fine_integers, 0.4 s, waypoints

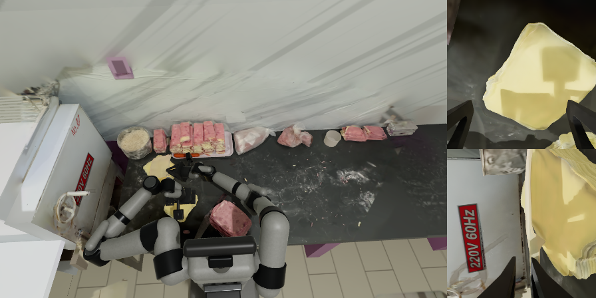R 491 247 90, 29 91 -30, -10 -28 -95, 14. L 313 168 91, 3 -3 -100, 1 100 -3, 89. Camera -142 -11 1180, 57 -2 -82, -7 -100 -1
49085,24726,9041,-18580,2968,-2144,1358,31292,16842,9139,119,31133,-453,8930

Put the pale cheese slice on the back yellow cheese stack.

48927,24828,8061,-19068,2968,-1994,1422,31292,16842,9139,119,31133,-453,8930
